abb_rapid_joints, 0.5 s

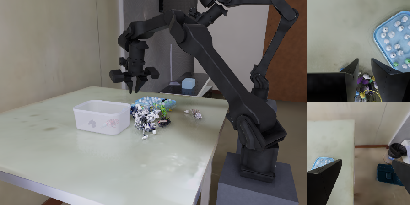R joints -1 71 74 -44 0 0, 355 -314 282, 76 -2 -65, -2 -100 0, 86. L joints -30 140 130 -63 4 8, 466 27 76, 23 -21 -95, -63 -78 2, 21. Camera 27 793 280, 40 -87 -28, -91 -42 0
T_ROB_R: MoveAbsJ [-0.6,70.5,74.4,-44.2,0.5,0.3], vmax, fine, tool0;
T_ROB_R: g_MoveTo 86.0;
T_ROB_L: MoveAbsJ [-29.9,139.6,130.0,-62.7,3.8,8.3], vmax, fine, tool0;
T_ROB_L: g_MoveTo 20.9;

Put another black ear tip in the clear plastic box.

T_ROB_L: MoveAbsJ [-46.2,142.9,129.0,-55.4,6.7,15.6], vmax, fine, tool0;
T_ROB_L: g_MoveTo 21.1;
